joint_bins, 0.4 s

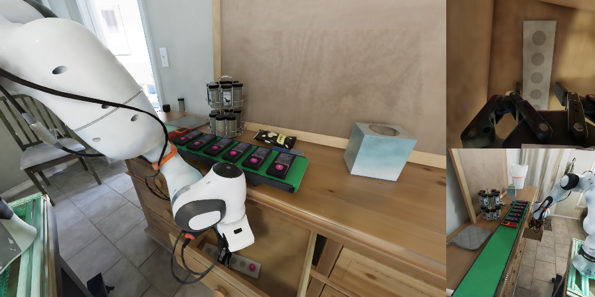R joints -51 54 11 -105 -26 157 46, 475 -369 -238, -1 1 -100, 91 41 0, 59. Camera 250 -611 335, 59 66 -47, 73 -68 -4

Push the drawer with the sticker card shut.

125 119 130 121 129 125 126 169
